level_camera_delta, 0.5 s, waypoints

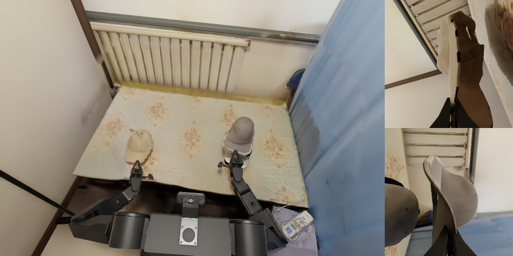R 280 999 604, 7 -14 99, -3 -99 -14, 4. L -325 1111 588, -4 -12 99, -37 92 10, 4. Camera 1204, 2 79 62, 100 -2 0

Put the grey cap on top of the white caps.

R518545491497504500496 L500500500500500500496
